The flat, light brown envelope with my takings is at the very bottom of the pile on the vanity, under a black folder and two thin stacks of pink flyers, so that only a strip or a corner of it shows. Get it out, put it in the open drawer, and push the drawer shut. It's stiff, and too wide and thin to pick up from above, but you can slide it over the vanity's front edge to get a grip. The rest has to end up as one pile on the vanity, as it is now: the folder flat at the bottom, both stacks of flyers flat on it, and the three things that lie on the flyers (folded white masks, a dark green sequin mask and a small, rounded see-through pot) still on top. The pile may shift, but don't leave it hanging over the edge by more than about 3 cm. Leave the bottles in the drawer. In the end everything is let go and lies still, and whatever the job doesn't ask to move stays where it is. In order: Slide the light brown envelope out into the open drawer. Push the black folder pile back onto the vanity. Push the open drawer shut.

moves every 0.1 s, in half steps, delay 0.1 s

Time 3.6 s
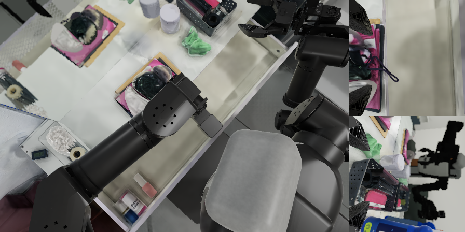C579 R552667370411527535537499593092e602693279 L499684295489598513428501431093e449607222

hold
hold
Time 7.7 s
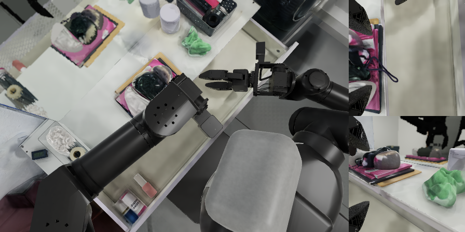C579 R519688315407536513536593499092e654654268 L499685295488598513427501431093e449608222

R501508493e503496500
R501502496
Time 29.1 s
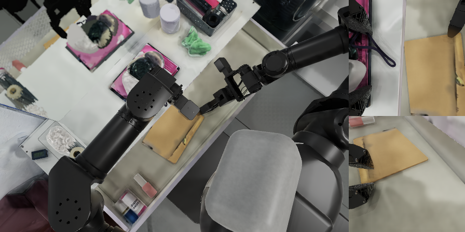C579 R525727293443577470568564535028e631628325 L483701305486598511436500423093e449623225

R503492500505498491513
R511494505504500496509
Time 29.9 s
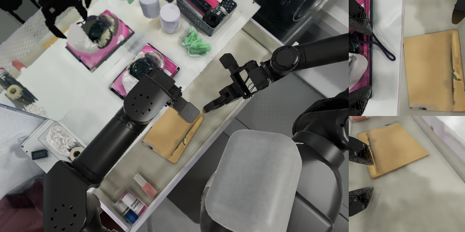C579 R533721295448581472572559536041e642629315 L482697302486599510436498423093e447621222

R541414483495520517481 L490412455
R551418460492520520476 L490416458
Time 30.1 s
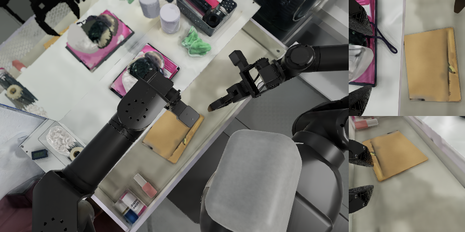C579 R537714294443578474571563532031e650630303 L481689297486599509436498423093e445618218

R558428456495522520484 L491424463e486440459
R564436447496522518486 L493432466e492438462
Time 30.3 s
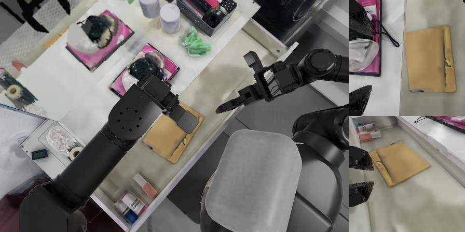C579 R542706290435572476568569525018e658630284 L480681293487599510436499423093e443613213

R565440446495522517491 L488436469
R551456460496518513489e487476331 L492456476
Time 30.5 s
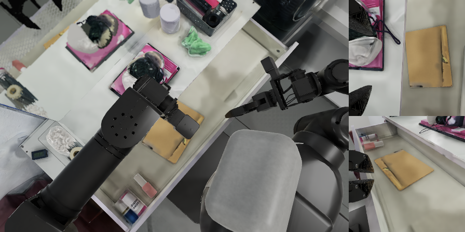C579 R548699284429567479564574519008e661627264 L479675289487599510436499423093e442608210

R538472475499514507493e478488378 L498466484
R515484490500506506500 L501482493e503470489
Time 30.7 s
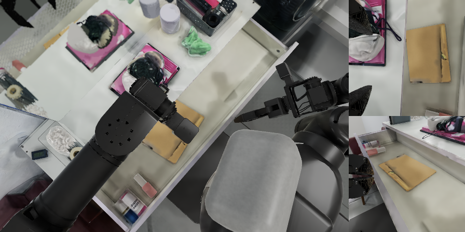C579 R553695280425564483562577514000e660624248 L478671287486599510436499423093e441606207

R506494497 L501490499e504474496
R500498500 L497496500
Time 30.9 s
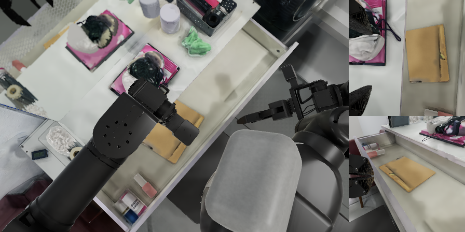C579 R555694279424563484562578513000e659623243 L479669286487599511436500423093e441604206

hold
hold
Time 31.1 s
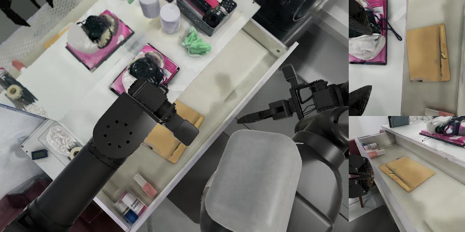C579 R555694279424563484562578513000e659623243 L478669286486598511436499423093e441602206

hold
R499508499500504500500
R501516499500508503500
R500522497499512507500
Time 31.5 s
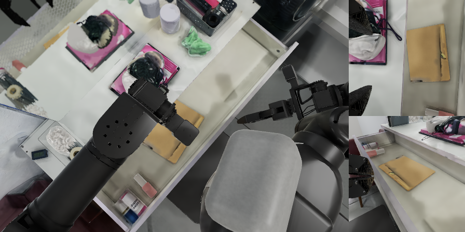C579 R555695279424563485562578512000e658624241 L478669286486598511436499423093e441602206

R501526496499514507500
R501526496497514506500
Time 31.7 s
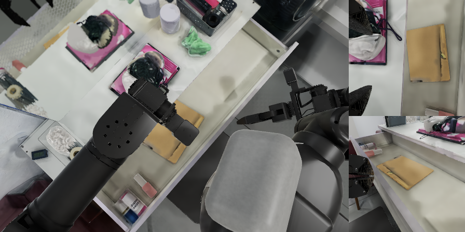C579 R555698279422561488560579510000e656626236 L478669286486598511436499423093e441602206

R500526497497514506500e488496472
R500528497497512506500e494488483
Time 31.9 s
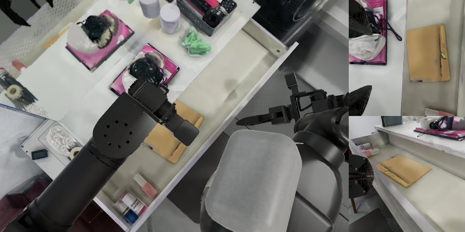C579 R555700279420560492559580507000e654628232 L478669286486598511436499423093e441602206

R503528491497510503500
R500528497499506501500
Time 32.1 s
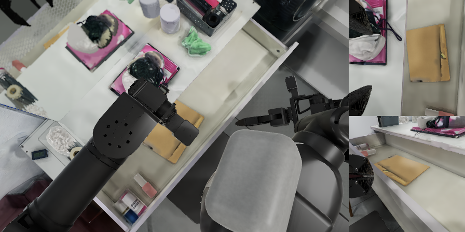C579 R556703278419558494558581504000e653627230 L479669286486598511436499423093e441602206

R496528502e510496521
R496524502e518486533
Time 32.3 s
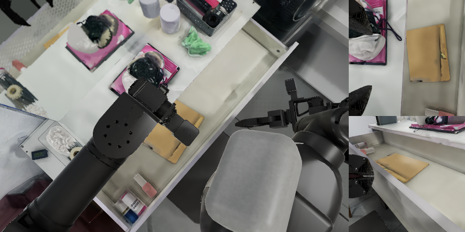C579 R556706279419558496558581503000e653628230 L479669286486598511436499423093e441602206

R494520497
R487518507
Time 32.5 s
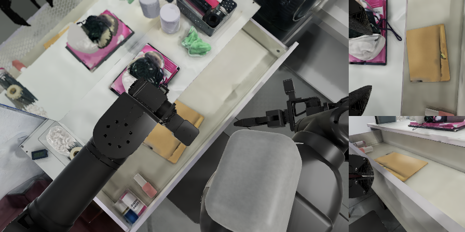C579 R555708279419558496558581503000e655627233 L479669286486598511436499423093e441602206

R483512512
R486506509e515496536
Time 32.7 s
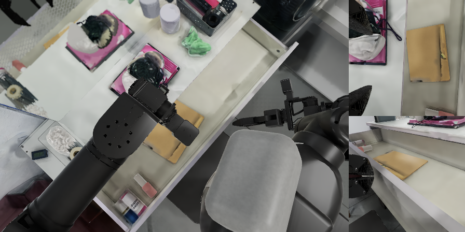C579 R554710280419558496558581503000e656628235 L479669286486598511436499423093e441602206

R483502512e517494543
R481502515
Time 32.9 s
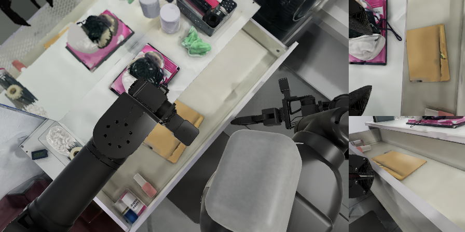C579 R553711281419558496558581503000e657629239 L479669286486598511436499423093e441602206

R475498520
R471496525
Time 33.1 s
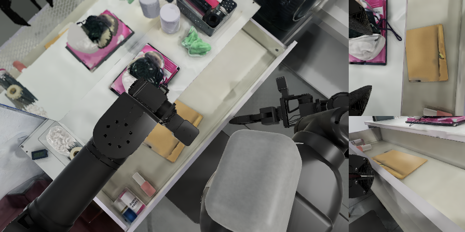C579 R551711282419559495559581503000e658629242 L479669286486598511436499423093e441602206

R472496526
R474496525
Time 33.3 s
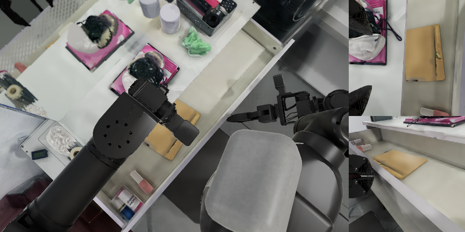C579 R549711284419559495559581503000e659632245 L479669286486598511436499423093e441602206

R477496522
R475496523
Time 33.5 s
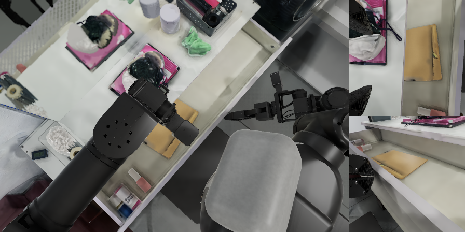C579 R547711286419559495559581503000e659634248 L479669286486598511436499423093e441602206

R475496523
R474496525
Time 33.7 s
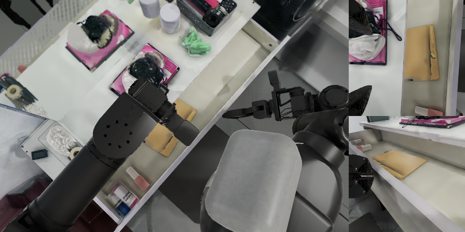C579 R545711288419559495559581503000e659636251 L479669286486598511436499423093e441602206

R474496525
R474498525
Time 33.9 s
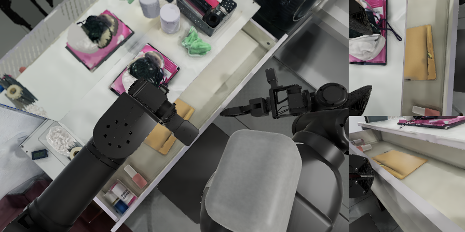C579 R543711290419559495559581503000e659638253 L479669286486598511436499423093e441602206

R474498525
R477498522
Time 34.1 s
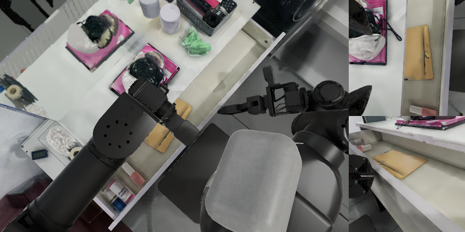C579 R540711292419558495558581503000e659640256 L479669286486598511436499423093e441602206

R477498522
R475498523
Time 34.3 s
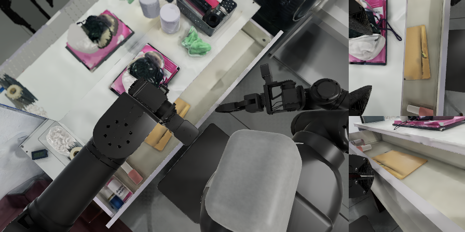C579 R538711294419558495558581503000e658643259 L479669286486598511436499423093e441602206

R474496525
R474496525
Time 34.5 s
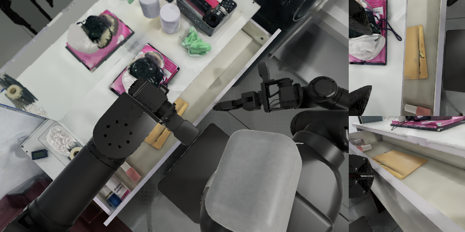C579 R536711296419558495558581503000e658644262 L479669286486598511436499423093e441602206

R474496525
R474498525
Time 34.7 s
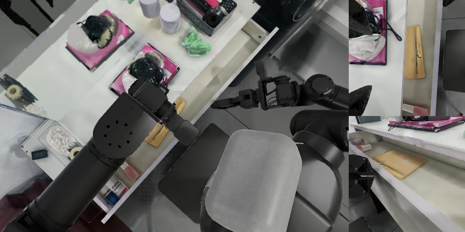C579 R534711298419559495558581503000e657646265 L479669286486598511436499423093e441602206

R477498522
R477498522
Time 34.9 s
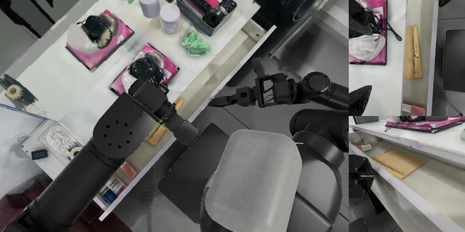C579 R532711300419558495558581503000e657648268 L479669286486598511436499423093e441602206

R477498522
R475496526
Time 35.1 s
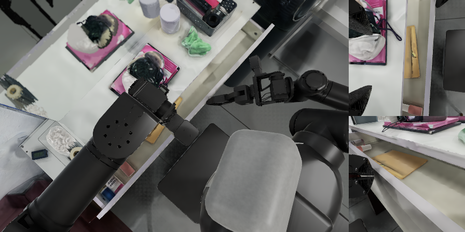C579 R530711301419558495558581503000e656650271 L479669286486598511436499423093e441602206

R475496526
R475498526
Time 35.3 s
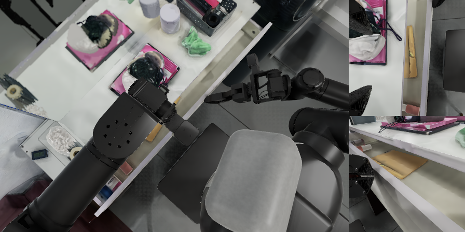C579 R527711303419558495558581503000e655651274 L479669286486598511436499423093e441602206

R475498526
R478498523
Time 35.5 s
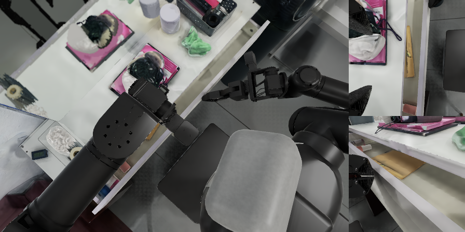C579 R525711305419558495558581503000e654653277 L479669286486598511436499423093e441602206

R478498523
R477498525
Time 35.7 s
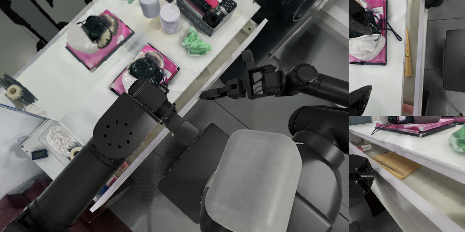C579 R523711307419558495558581503000e652654280 L479669286486598511436499423093e441602206

R475498526
R475498526
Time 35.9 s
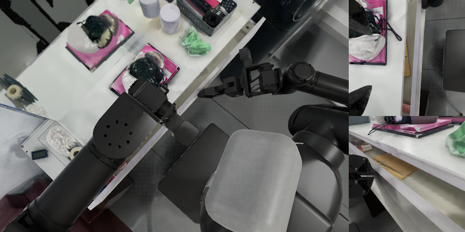C579 R521711309419558495558581503000e651655283 L479669286486598511436499423093e441602206

R475498526
R475498526
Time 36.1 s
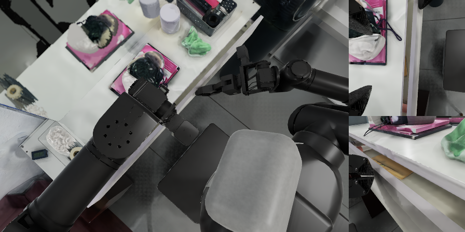C579 R519711311419558495558581503000e650656286 L479669286486598511436499423093e441602206

R477498525
R481498520
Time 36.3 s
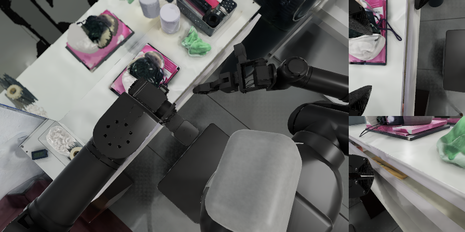C579 R517711313419558495558581503000e648657289 L479669286486598511436499423093e441602206

R485498516
R489498514
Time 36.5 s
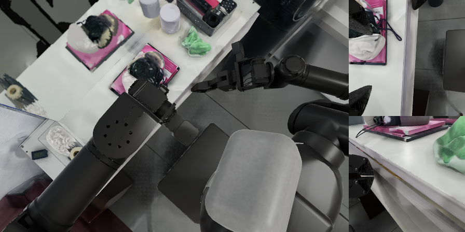C579 R515711314419558495558581503000e647657291 L479669286486598511436499423093e441602206

R489498514
R489496517
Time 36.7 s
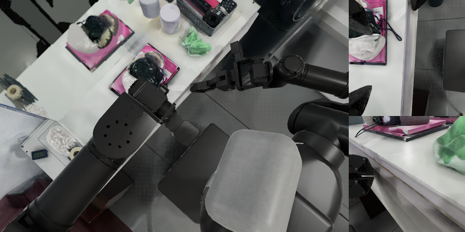C579 R514712314419559494558581503000e646658292 L479669286486598511436499423093e441602206

R491494521
R503482514503504503500
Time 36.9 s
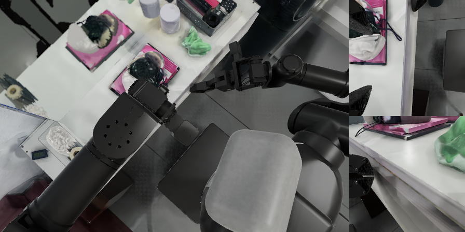C579 R514712314419559493559581503000e646658292 L479669286486598511436499423093e441602206

R517470505503504503500
R541450495503504503518
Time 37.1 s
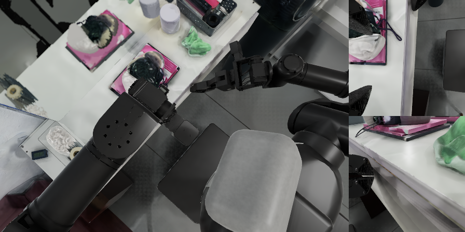C579 R515710314419558494558581503000e647657291 L479669286486598511436499423093e441602206

R559442479501502501518
R566438483500502500540
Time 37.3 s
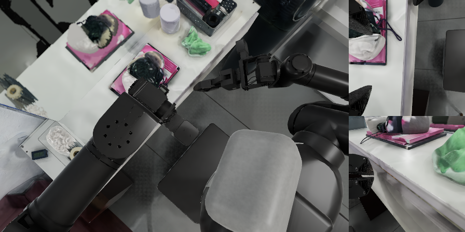C579 R519705313418557495557582503006e650655286 L479669286486598511436499423093e441602206

R568436490500502500535
R552446497501502499540
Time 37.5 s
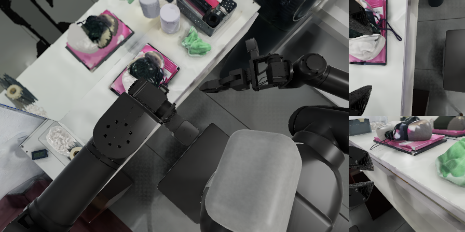C579 R525698311418557495557582503028e654651279 L479669286486598511436499423093e441602206

R538458498501502499529
R518476498501500499518
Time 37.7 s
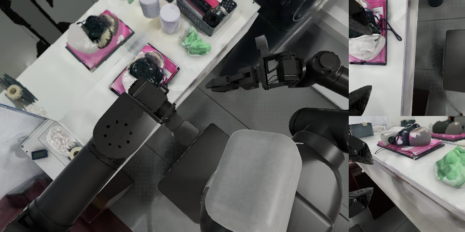C579 R530693311418557496557582502051e656648274 L479669286486598511436499423093e441602206

R507494501501500499508
hold
